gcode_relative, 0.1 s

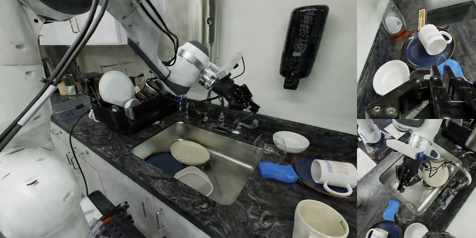R 615 -184 241, 23 -82 -53, -95 -6 -31, 12. Camera 4 -368 498, 66 60 -44, 66 -75 -5

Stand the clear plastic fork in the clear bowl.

G91 G1 X13.8 Y-24.2 Z1.6 A-3.0 B1.3 C2.6 S0.0
